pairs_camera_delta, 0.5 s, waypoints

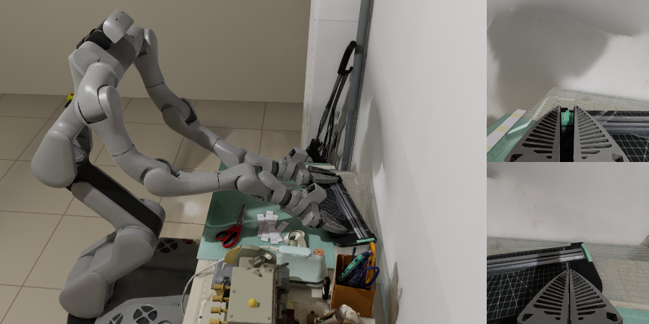R 336 232 1849, 81 47 34, 3 56 -83, 0. L 345 58 2089, 94 14 32, 19 55 -81, 22. Camera 1266, 0 -83 -56

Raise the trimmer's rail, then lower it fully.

R: position x=-1 y=+2 z=+1 rotation rx=+0.1 ry=-0.3 rz=+0.5 | L: position x=+3 y=-1 z=-1 rotation rx=-1.4 ry=-4.1 rz=+6.3 grip=-11
